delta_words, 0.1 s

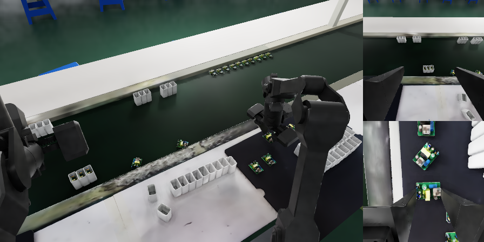R 324 650 557, 22 97 9, 51 -3 -86, 39. L -280 358 268, -37 64 67, 88 1 48, 86. Camera 689, 0 72 70, 100 0 0

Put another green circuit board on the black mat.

R down 10 tipaway 0 close 5 L right 0
